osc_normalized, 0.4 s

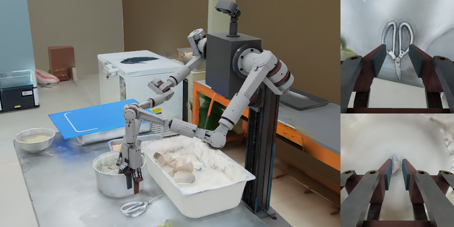R 629 159 37, 39 31 -87, 62 -78 0, 18. L 629 373 105, 0 0 -100, 34 -94 0, 40. Camera 943 1677 915, -32 -88 -34, -94 34 0

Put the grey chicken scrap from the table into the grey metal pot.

[0.023, 0.020, -0.052, 0.003, -0.003, 0.002, 0.64, 0.000, 0.000, 0.000, 0.000, 0.000, 0.000, -0.05]
